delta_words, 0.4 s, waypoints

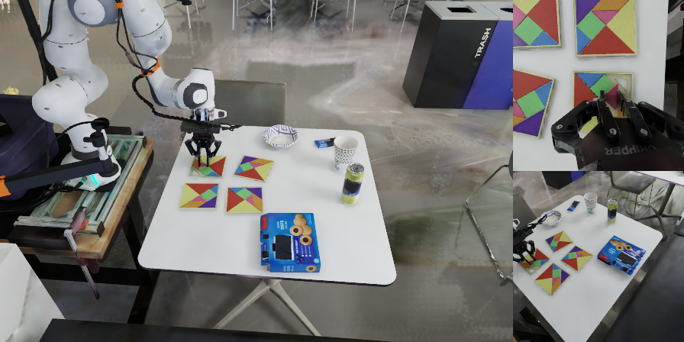R -200 890 1084, -2 95 -32, -100 0 7, 28. Camera 920, 0 65 76, 100 0 0

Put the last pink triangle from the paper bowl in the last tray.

R right 1 away 1 tipaway 0 close 2
